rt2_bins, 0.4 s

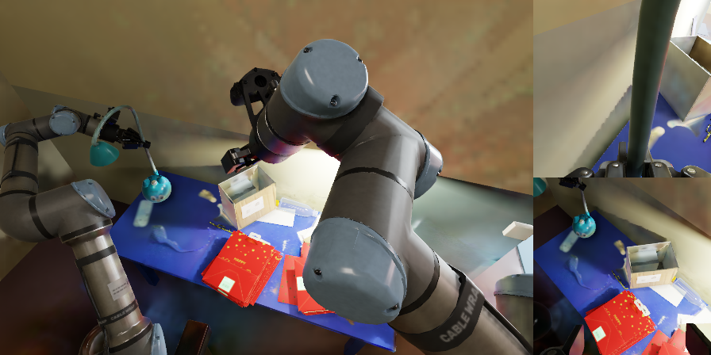R 381 98 647, 45 33 -83, 60 -80 0, 87. L 790 640 269, 25 -79 -56, -91 -38 13, 14. Camera -20 13 1039, 67 11 -73, 16 -99 0

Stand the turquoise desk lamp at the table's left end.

0 128 128 128 128 128 128 1 128 128 125 128 128 128 255
